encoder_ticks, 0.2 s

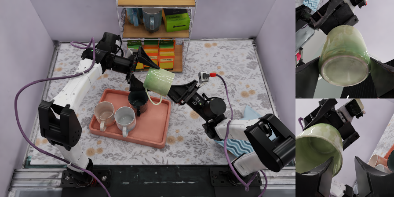R joints 34 84 23 80 -14 76, 274 -27 263, 62 73 31, 43 1 -90, 37. L joints -19 99 93 -50 69 -64, 283 25 316, -11 -94 -31, 43 -33 84, 87. Camera -185 26 975, 50 2 -86, 0 -100 -3
2433,3001,2308,2953,1883,2918,37,1827,3177,3107,1482,2828,1318,87

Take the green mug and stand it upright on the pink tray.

2431,3005,2325,2945,1896,2907,36,1827,3177,3107,1482,2828,1318,46
